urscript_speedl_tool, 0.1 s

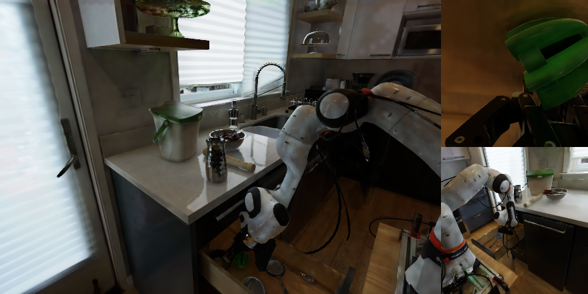R 28 721 655, -49 82 28, -50 -1 -86, 29. Camera 428, 0 36 93, 100 -1 0

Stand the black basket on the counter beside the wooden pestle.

speedl(in_tool([-0.001, -0.004, 0.014, -0.02, 0.02, 0.03]), a=5)
rq_move(182)
